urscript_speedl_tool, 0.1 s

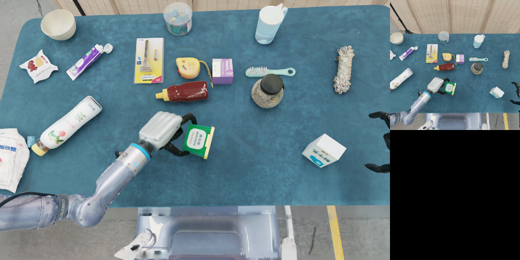R 380 540 157, -53 76 38, -1 -45 89, 102, tips -34 70 129, -42 160 127, -41 81 83, -51 85 62, -65 76 51. L -40 643 202, 67 74 -9, 26 -12 96, 73, tips -16 80 131, -8 143 146, 11 77 95, 23 85 78, 40 86 69. Camera 715, -3 94 33, 100 4 0

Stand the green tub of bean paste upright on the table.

speedl(in_tool([0.000, 0.000, 0.000, 0.00, 0.00, 0.00]), a=5) # right
rq_move(2) # right
set_thumb([0.000, 0.000, 0.000]) # right
set_index([0.000, 0.000, 0.000]) # right
set_middle([0.000, 0.000, 0.000]) # right
set_ring([0.000, 0.000, 0.000]) # right
set_little([0.000, 0.000, 0.000]) # right
speedl(in_tool([-0.035, 0.084, 0.132, -0.28, -0.33, -0.58]), a=5) # left
rq_move(182) # left
set_thumb([0.000, 0.000, 0.000]) # left
set_index([0.000, 0.000, 0.000]) # left
set_middle([0.000, 0.000, 0.000]) # left
set_ring([0.000, 0.000, 0.000]) # left
set_little([0.000, 0.000, 0.000]) # left
